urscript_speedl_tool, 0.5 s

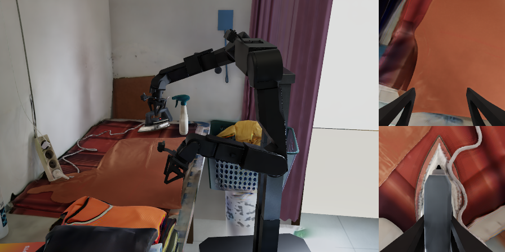R -194 682 2080, -14 98 -15, -69 1 72, 27. L -86 693 1336, -60 80 -5, -7 0 100, 70. Base. Camera 787, 0 34 94, 100 0 0

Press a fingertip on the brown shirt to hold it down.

speedl(in_tool([-0.040, 0.033, 0.013, -0.04, 0.01, 0.07]), a=5) # right
rq_move(255) # right
speedl(in_tool([0.000, 0.000, 0.000, 0.00, 0.00, 0.00]), a=5) # left
rq_move(76) # left
set_base([0.000, 0.000, 0.000])
